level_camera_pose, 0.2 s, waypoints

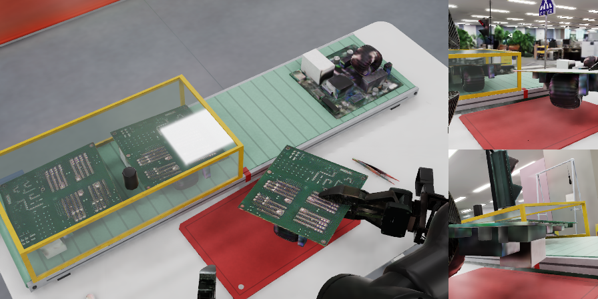R 198 1021 749, -96 3 28, -1 99 -15, 3. L -25 989 556, 8 17 98, -1 99 -17, 46. Camera 1128, 0 76 65, 100 0 0
R549755437404503528499599485003 L494747389508517598499599483046

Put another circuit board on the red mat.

R546757434401503511501599485000 L494747389508517598499599483045
